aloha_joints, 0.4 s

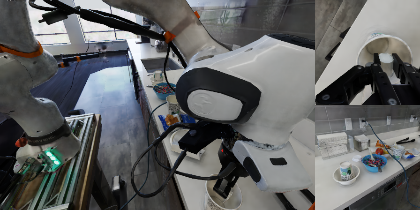R joints -22 23 -10 -116 6 138 19, 504 -311 122, -2 2 -100, 83 56 -1, 25. Camera 315 -445 496, 17 81 -55, 97 -23 -3
[-0.382, 0.394, -0.178, -2.032, 0.110, 2.405, 0.334, 0.28]

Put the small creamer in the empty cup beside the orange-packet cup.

[-0.387, 0.432, -0.169, -2.058, 0.126, 2.495, 0.315, 0.01]
